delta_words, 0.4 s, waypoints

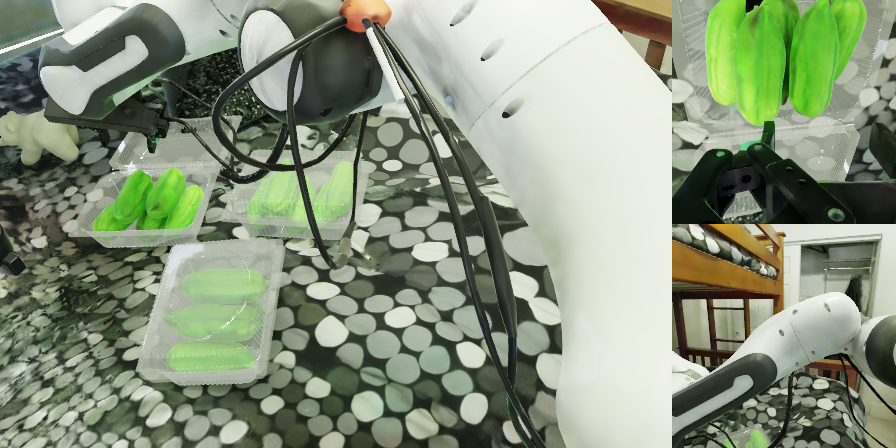R -389 557 840, -19 95 25, -98 -21 6, 71. Camera 724, -7 67 74, 100 10 0

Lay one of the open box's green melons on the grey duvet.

R right 1 near 13 tipnear 4 ccw 1 tipright 1 close 1
